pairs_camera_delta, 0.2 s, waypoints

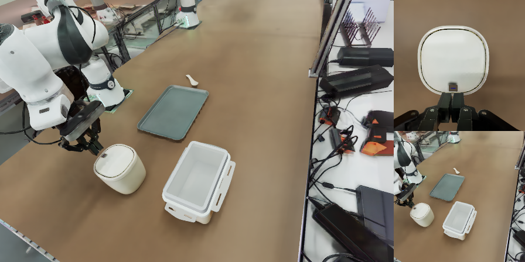R -328 56 619, 11 64 76, -40 73 -56, 0. Camera 645, -11 -64 -76

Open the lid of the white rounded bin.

position x=+5 y=+4 z=+2 rotation rx=+0.0 ry=+0.0 rz=+0.1 grip=-1
